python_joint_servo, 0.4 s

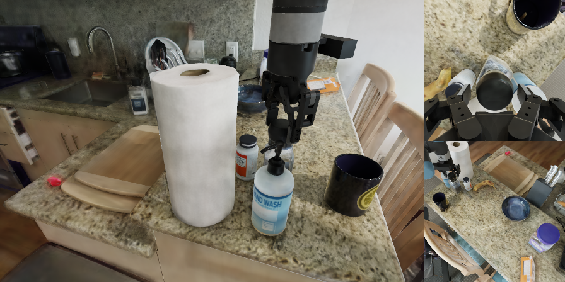R joints -159 -77 104 -116 -90 122, 458 323 167, 0 0 -100, -98 18 0, 66. Camera 163 613 386, 77 -37 -53, -45 -89 -3
arm.servo_j([-2.769, -1.348, 1.813, -2.032, -1.568, 2.121])
arm.gripper.move(0.066)

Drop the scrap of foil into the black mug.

arm.servo_j([-2.788, -1.335, 1.646, -1.867, -1.600, 2.043])
